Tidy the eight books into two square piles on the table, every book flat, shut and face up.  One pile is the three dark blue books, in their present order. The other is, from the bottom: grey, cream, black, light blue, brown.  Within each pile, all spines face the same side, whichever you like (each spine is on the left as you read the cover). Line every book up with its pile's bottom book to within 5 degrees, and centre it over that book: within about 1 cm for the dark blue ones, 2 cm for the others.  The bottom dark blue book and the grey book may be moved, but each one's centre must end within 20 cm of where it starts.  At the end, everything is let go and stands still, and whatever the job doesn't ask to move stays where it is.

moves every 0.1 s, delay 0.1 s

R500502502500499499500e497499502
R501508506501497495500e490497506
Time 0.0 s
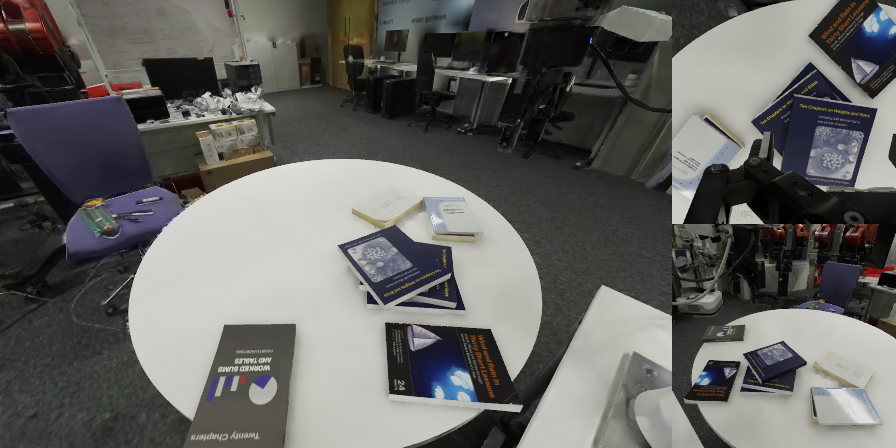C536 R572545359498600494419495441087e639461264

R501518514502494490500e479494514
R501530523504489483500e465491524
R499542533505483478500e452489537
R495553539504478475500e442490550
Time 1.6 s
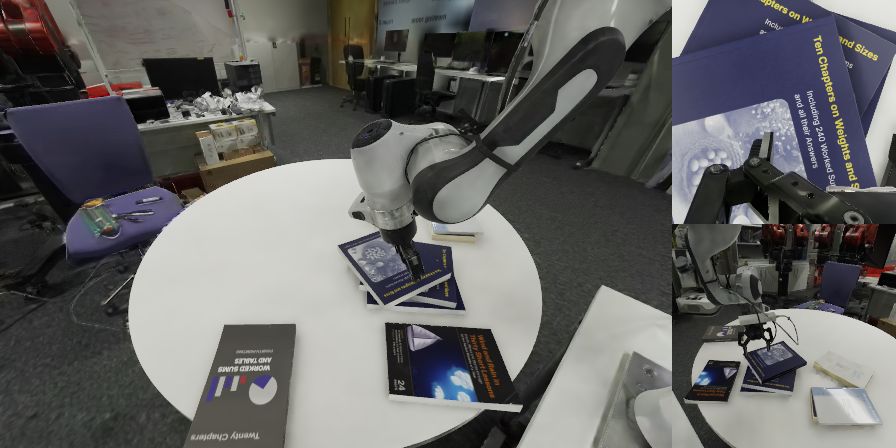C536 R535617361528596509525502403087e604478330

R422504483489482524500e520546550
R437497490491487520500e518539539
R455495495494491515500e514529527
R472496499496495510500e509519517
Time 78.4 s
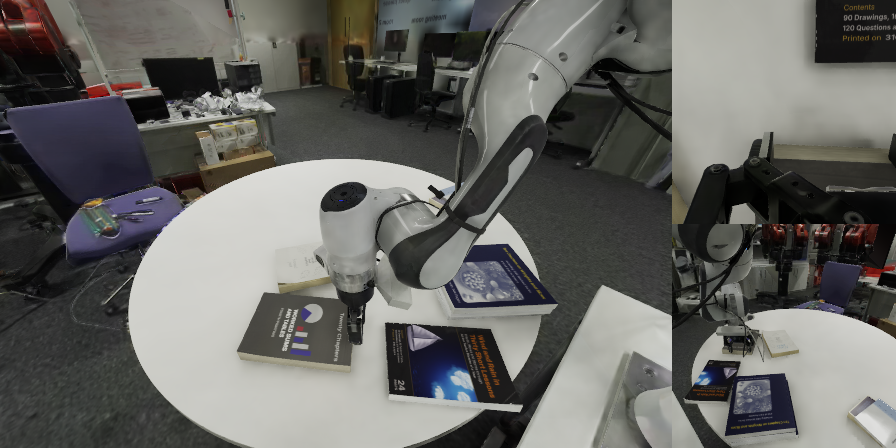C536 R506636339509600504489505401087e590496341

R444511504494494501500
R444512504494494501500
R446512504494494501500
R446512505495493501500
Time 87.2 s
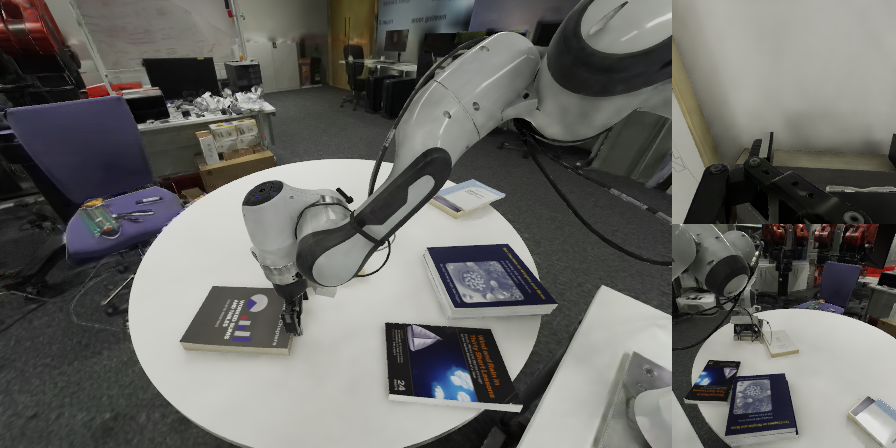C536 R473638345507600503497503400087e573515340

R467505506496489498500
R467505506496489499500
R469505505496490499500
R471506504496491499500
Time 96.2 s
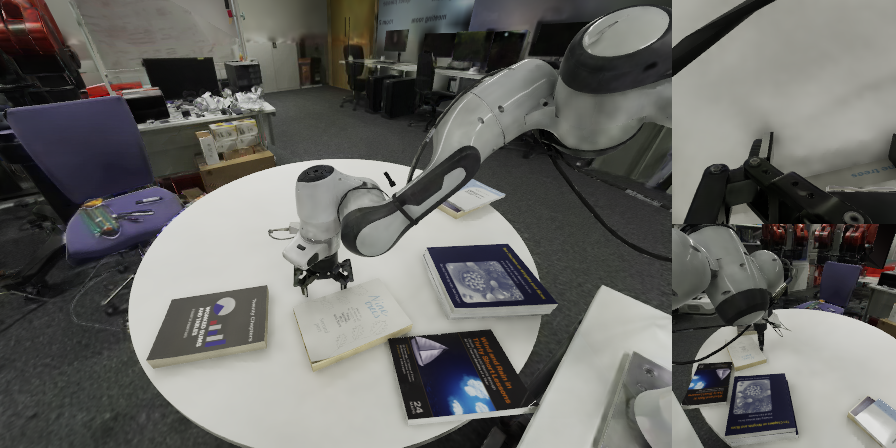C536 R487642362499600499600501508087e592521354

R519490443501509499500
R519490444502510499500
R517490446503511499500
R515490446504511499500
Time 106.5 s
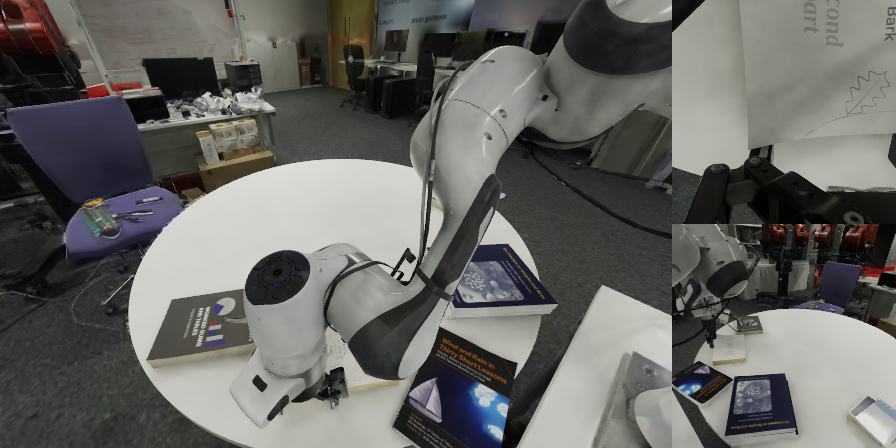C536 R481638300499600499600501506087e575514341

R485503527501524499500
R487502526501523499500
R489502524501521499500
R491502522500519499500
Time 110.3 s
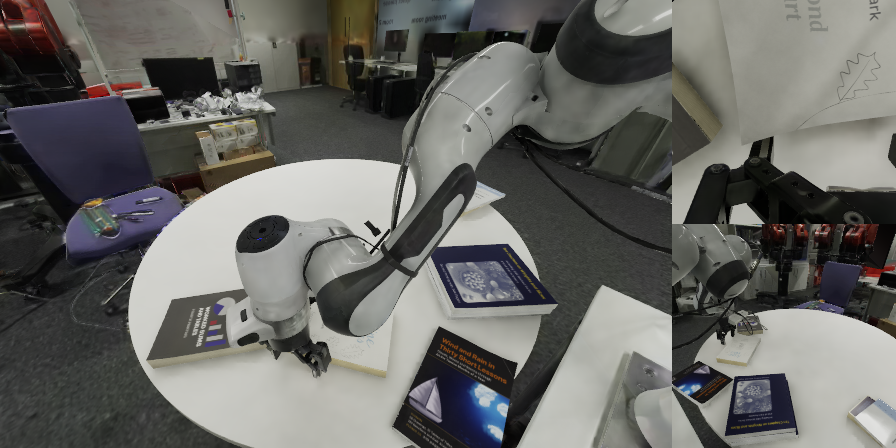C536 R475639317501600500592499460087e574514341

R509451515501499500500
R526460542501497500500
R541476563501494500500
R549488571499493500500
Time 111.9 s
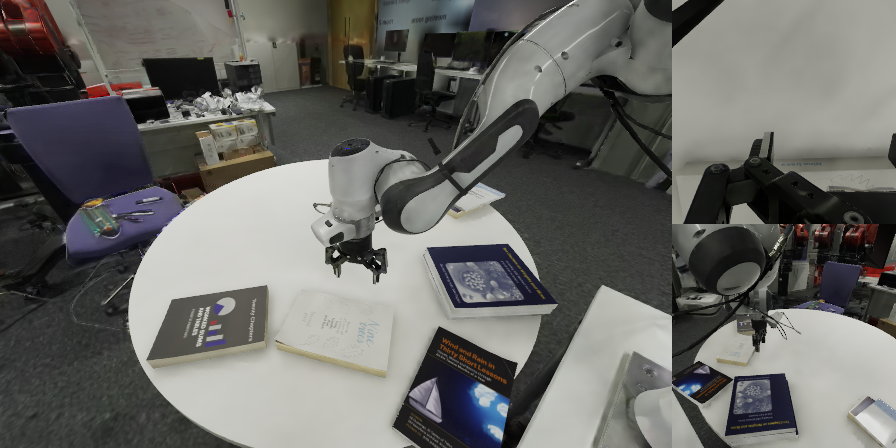C536 R507630364505600502596496472087e605503352

R480534494500499505500
R480523499500499505500
R481513503500500506500
R482507505501500505500
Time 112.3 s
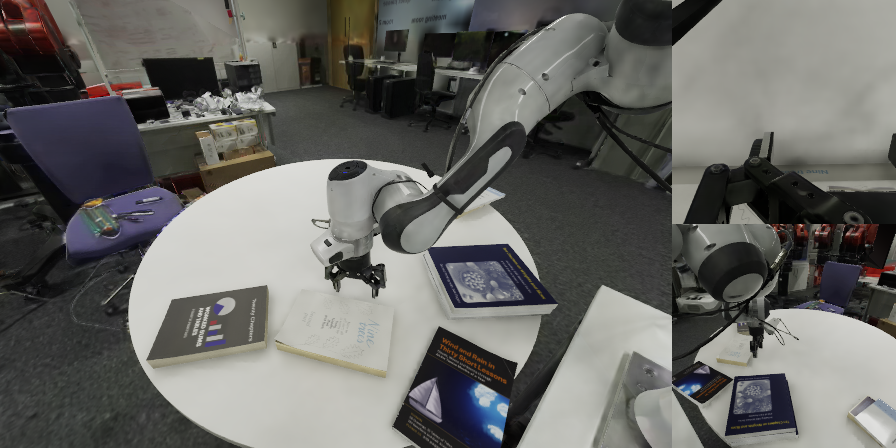C536 R507638361505600501596495473087e601507353

R483506505501500505500
R484506503501499505500
R486506501500499504500
R490505500499500503500
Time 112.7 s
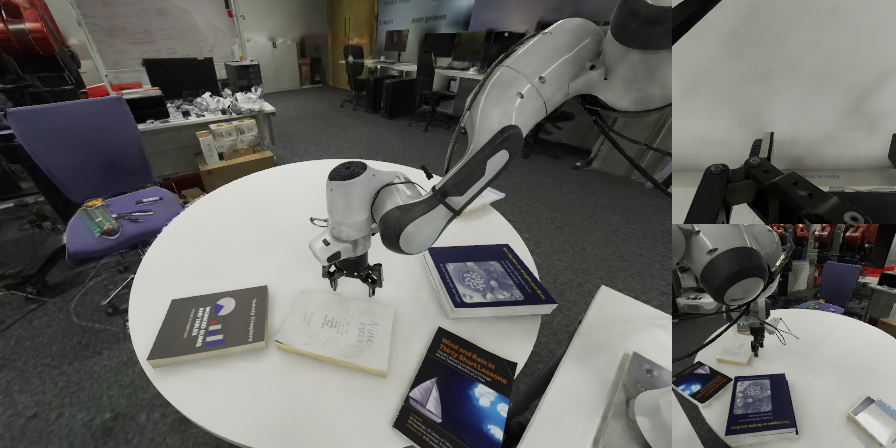C536 R505639362503600503596498474087e601508353

R494503499
R497500500
R499498500
R500497500
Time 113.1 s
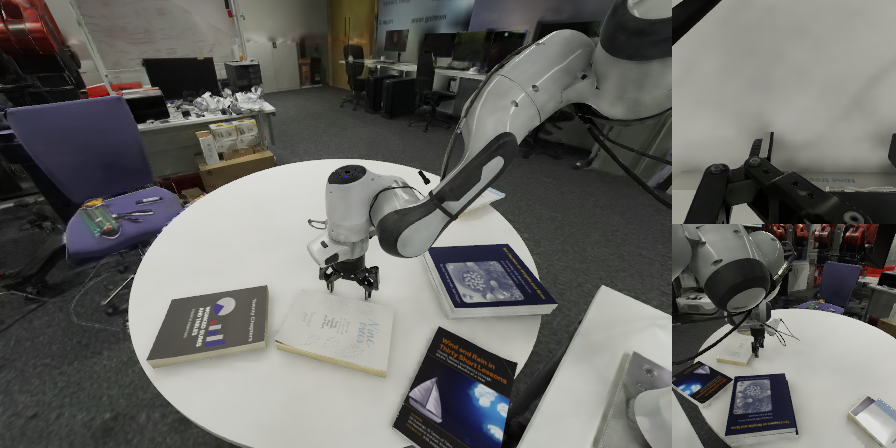C536 R502641362501600502596500473087e601511354

R501497499
R502497499
R502498500
R503499500
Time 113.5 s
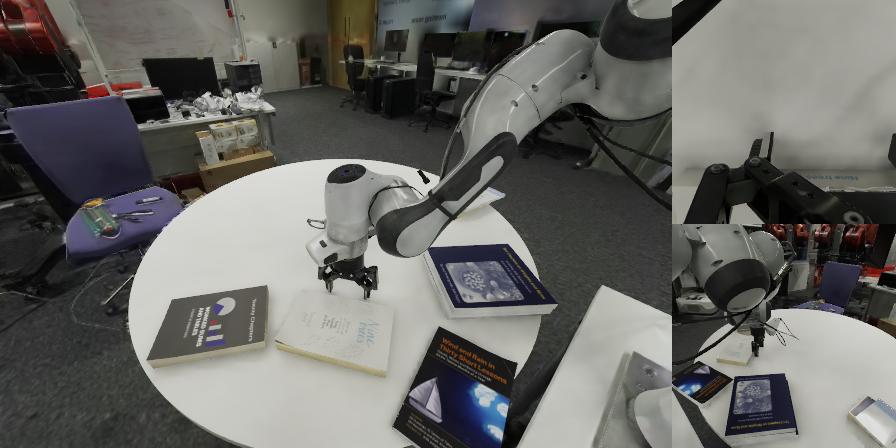C536 R502640362500600502596500474087e601511354

R503499500
R503499500
R503499500
R503499500
R503499499
R503499499
R503499499
R502499499
R502499500
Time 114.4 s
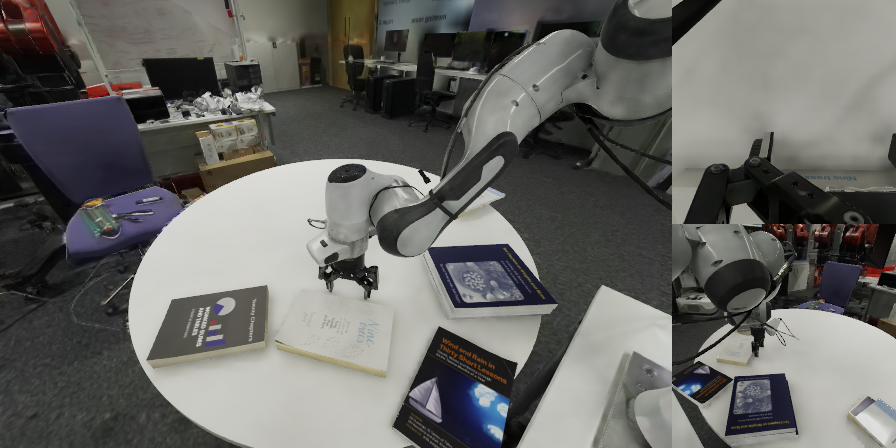C536 R502640362500600501596500473087e601511354

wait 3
R500499495
R498499489
R496499482501501499500
R495498478
R493498474
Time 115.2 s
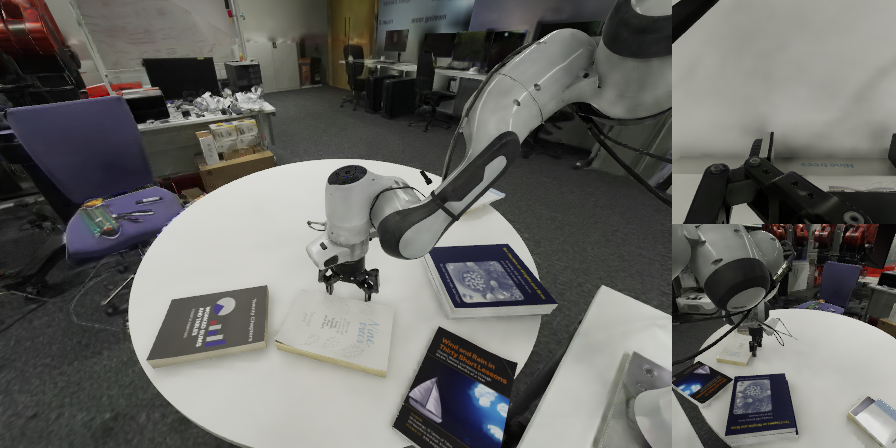C536 R502640359500600501596500473087e601511354

R491498472
R489499466
R488499462
R486500457503500500500
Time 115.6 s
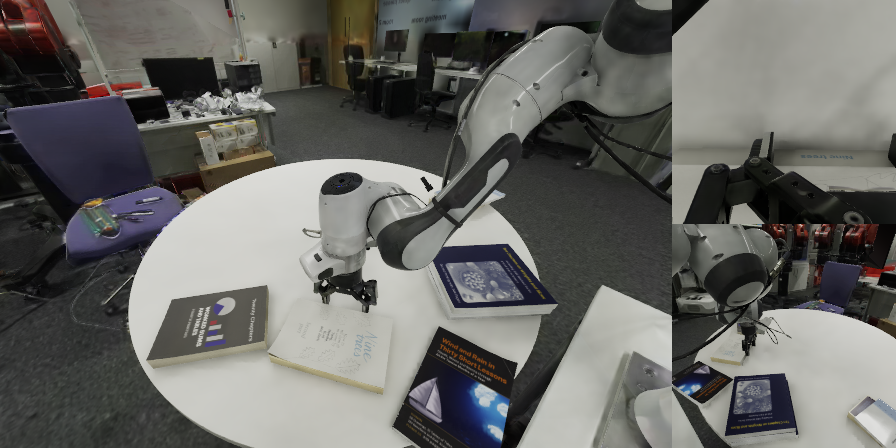C536 R500639349501600501596500473087e598509352

R485500455
R484499454
R484499454
R485499457502499500500
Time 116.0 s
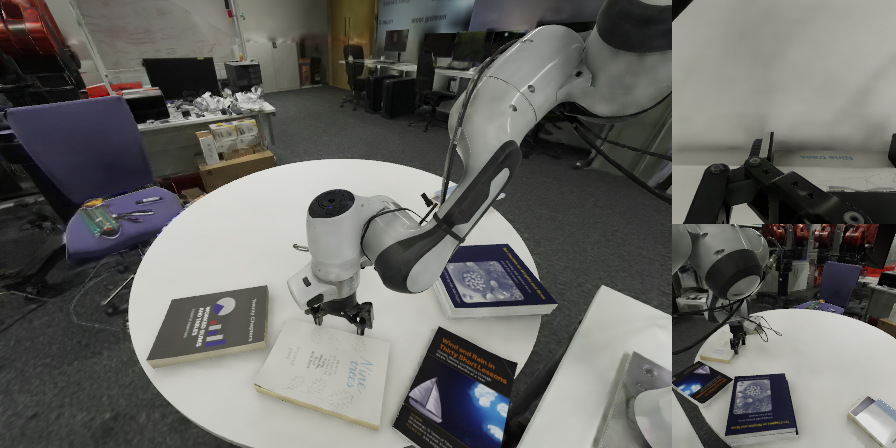C536 R496639335501600502596500473087e592509350

R485499460
R487499465
R488500469502499500500
R489500473
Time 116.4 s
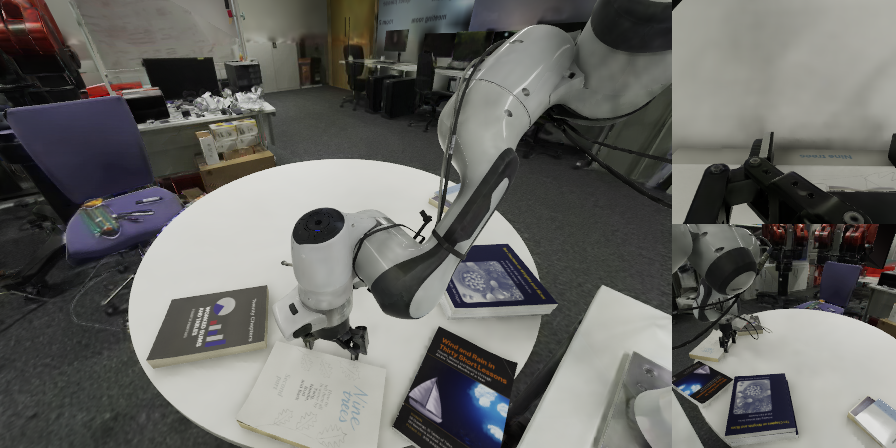C536 R492639322501600502597500474087e586508346

R490500477502499500500
R491500479
R491501481
R492500488
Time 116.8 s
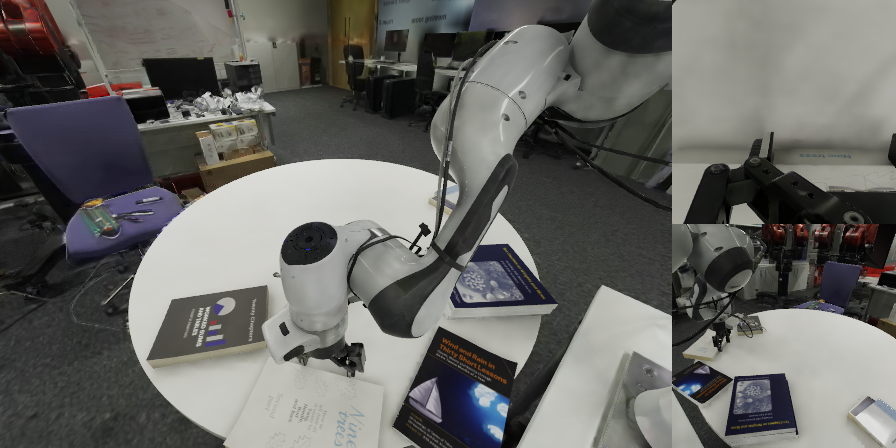C536 R490639314501600503597500475087e582508344

R494499493
R495499498
R495499501
R495500501
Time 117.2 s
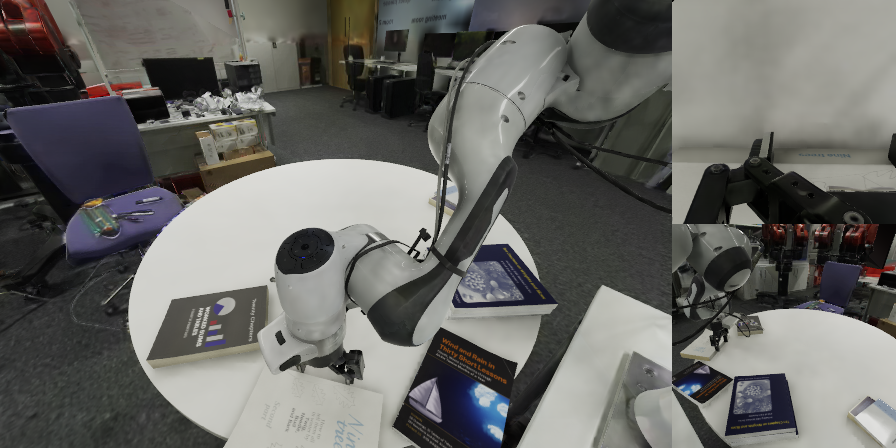C536 R489638312501600504597500475087e581508343

R495500501
R495500501
R495500501
R495500501
R496500501
R496500501
R498501500
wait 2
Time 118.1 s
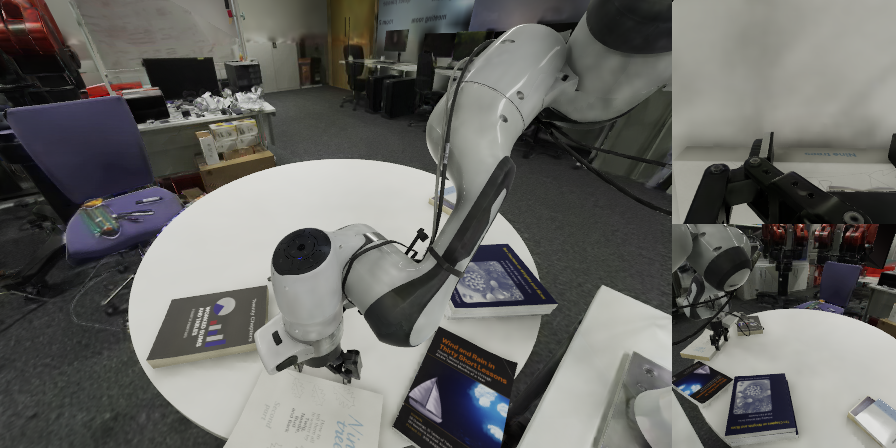C536 R488638312501600504597500475087e581508343

hold
hold
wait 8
Re505511509
Re510523517
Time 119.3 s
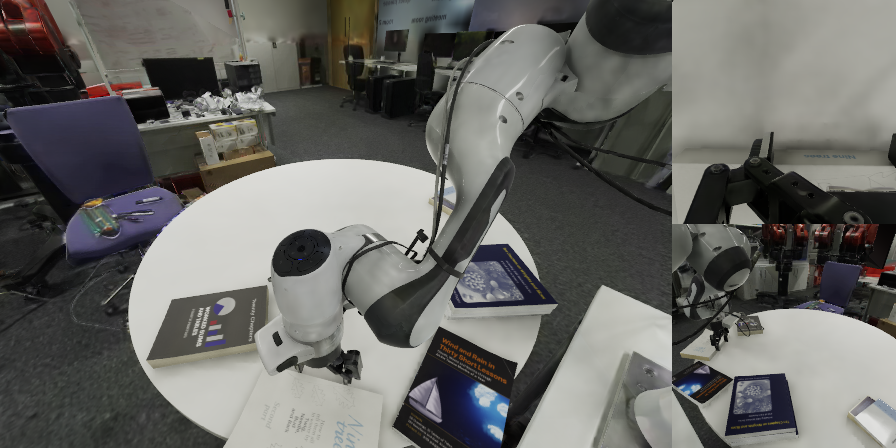C536 R488638312501600505597500475087e581509343

Re515534525
R499500497e519544530
R498500497496500500500e521550530
R498501498497501500500e521553528
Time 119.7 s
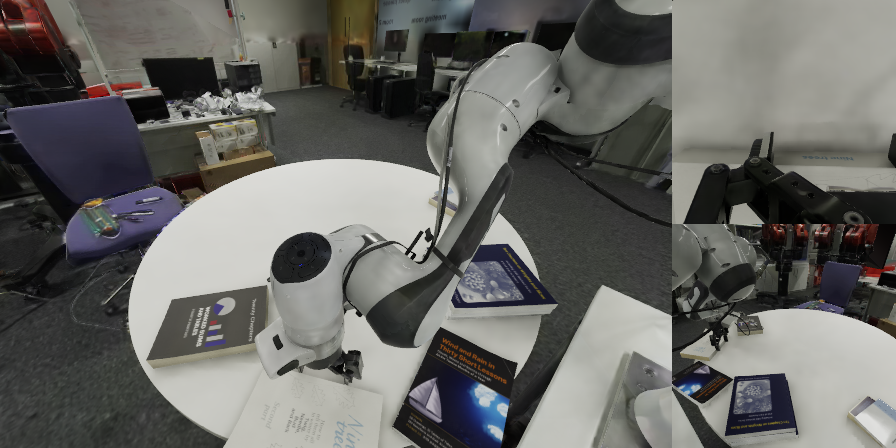C536 R489638312501600507597500476087e583515347

R497501498e519554523
R498501497e516553518
R498501497e514551514
R499500497
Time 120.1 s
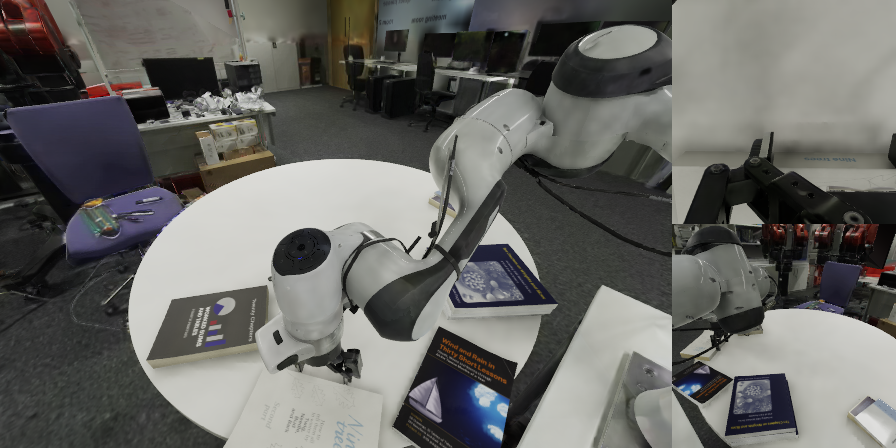C536 R488639312501600504597500475087e589529354

hold
R501498501
R502496504
R502495505503499500500
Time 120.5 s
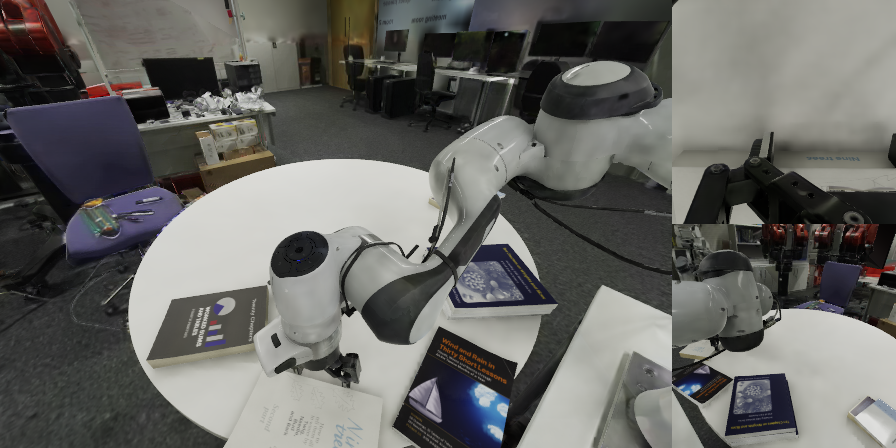C536 R488640311501600502597499474087e591538356

R502496504
R503498503
R503499503
R503499502
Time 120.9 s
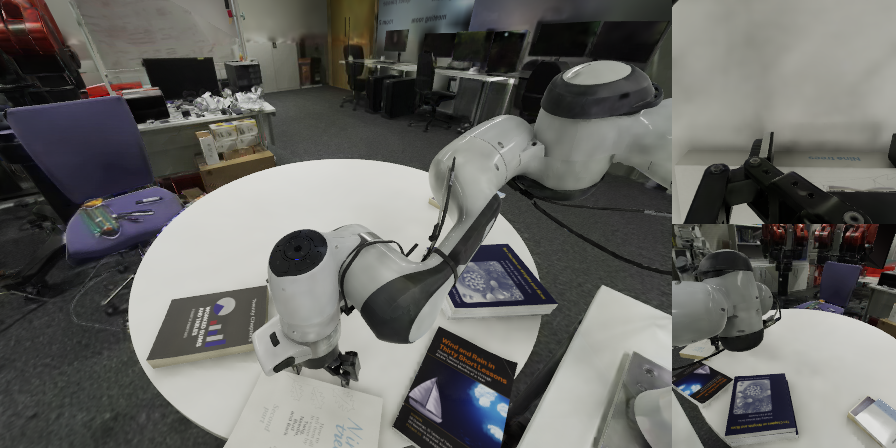C536 R487639311501600504597500475087e591538356

R503499502
R503499502
R502500502
R502500502
hold
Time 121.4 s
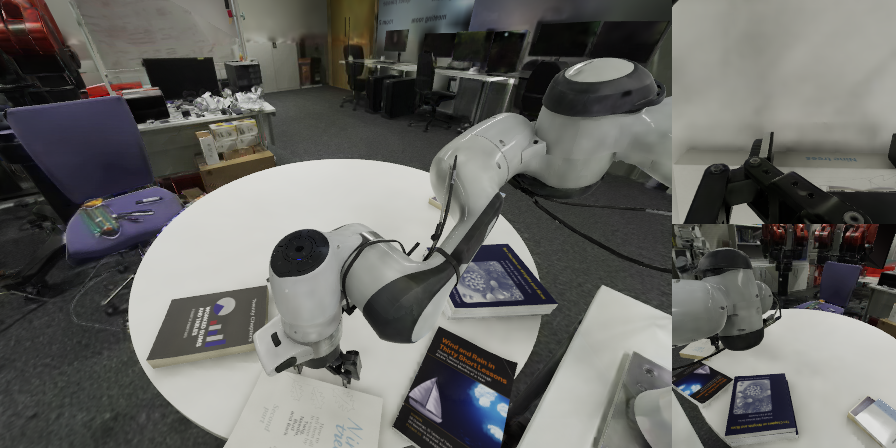C536 R488638312501600505597500475087e591537356

R501502500
R500502500
R500502499
R499501499
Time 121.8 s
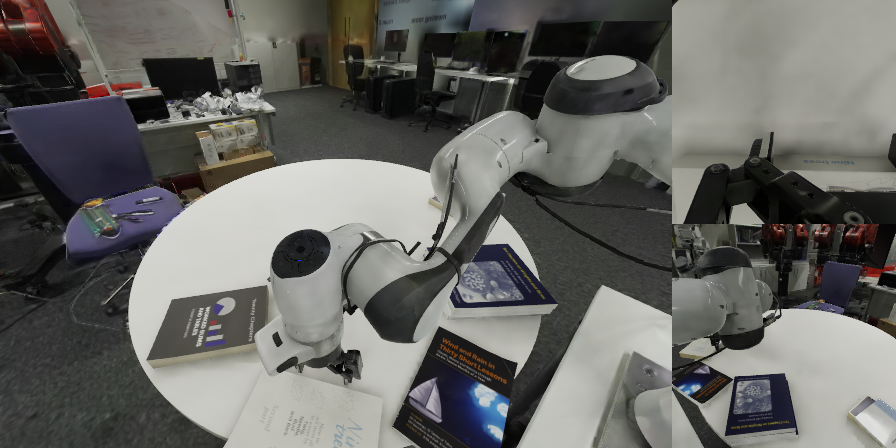C536 R488638312502600505597500475087e591537356

R498501499
R498500498
R498500498
R500493507
R502486516
R501467511501505505500
R500448502503510510500e521465505
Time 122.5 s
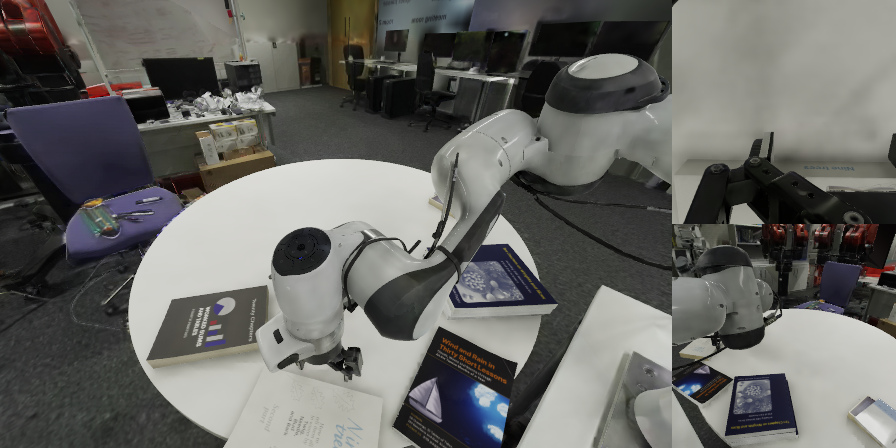C536 R489637314501600506597500474087e592535357

R498448489507518518500e520461503
R499456482511523523500
R499468479514527525500
R499475477514528527500
